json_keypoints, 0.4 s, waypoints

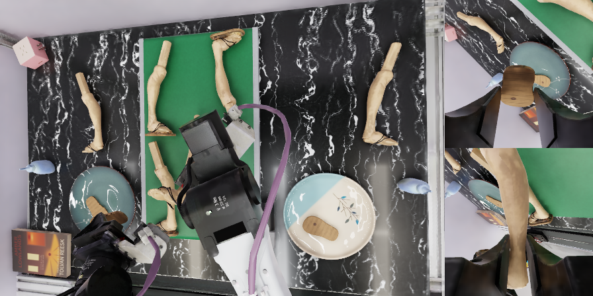R 384 -23 194, 4 52 -86, -54 -71 -45, 20. L 299 132 228, 57 15 -81, -71 -41 -58, 42. Camera 453 -198 705, -1 20 -98, -1 -98 -20
{"right": {"points": [379.6, -85.0, 297.0, 395.3, -8.9, 203.4, 373.3, -37.4, 185.2]}, "left": {"points": [230.2, 114.0, 325.0, 276.7, 119.0, 210.2, 320.8, 144.3, 246.0]}}

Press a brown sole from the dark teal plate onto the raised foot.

{"right": {"points": [379.8, -84.9, 297.1, 390.5, -16.0, 199.0, 379.0, -30.6, 189.6]}, "left": {"points": [222.4, 82.4, 355.9, 296.0, 93.0, 261.1, 310.7, 93.6, 274.7]}}
